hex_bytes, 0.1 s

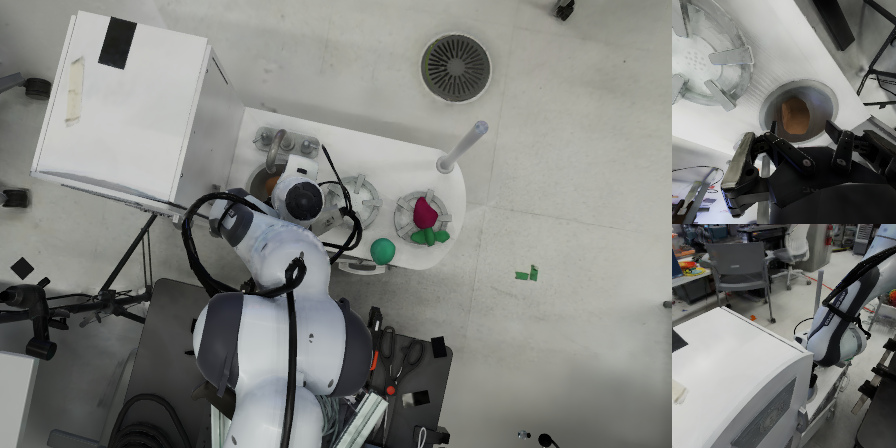R -121 1312 172, -20 97 16, -86 -9 -51, 83. Camera 1351, 0 100 8, 100 0 0

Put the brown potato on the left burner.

7EC7F38578127D17A1084
